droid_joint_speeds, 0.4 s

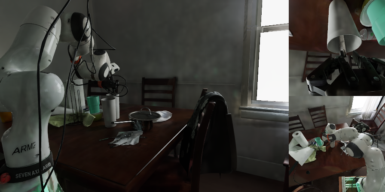R joints 33 37 5 -94 8 172 -5, 669 504 204, 47 43 -77, -60 80 7, 30. Camera -128 -609 430, 70 69 -20, 70 -72 -5

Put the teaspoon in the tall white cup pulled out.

[0.00, -0.14, 0.00, -0.09, 0.00, -0.05, 0.00, 0.66]
